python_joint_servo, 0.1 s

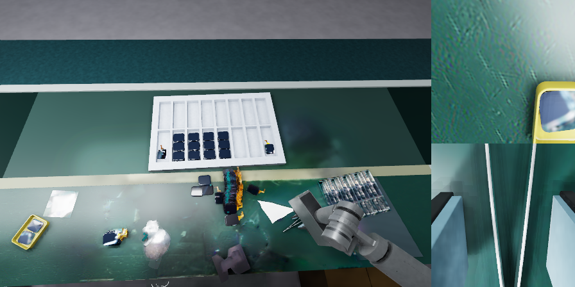R joints 133 -74 29 76 45 -89 -68, 389 -331 16, 0 0 -100, -89 -45 0, 29. L joints -104 -39 101 -84 -52 91 -68, 346 692 112, 0 0 -100, 91 -41 0, 58. Camera 342 -12 770, 43 -4 -90, -3 -100 3
right.servo_j([2.327, -1.283, 0.499, 1.335, 0.782, -1.551, -1.182])
right.gripper.move(0.029)
left.servo_j([-1.810, -0.679, 1.764, -1.469, -0.905, 1.594, -1.180])
left.gripper.move(0.058)

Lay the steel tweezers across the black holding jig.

right.gripper.move(0.022)
left.servo_j([-1.814, -0.673, 1.714, -1.436, -0.904, 1.615, -1.124])
left.gripper.move(0.059)
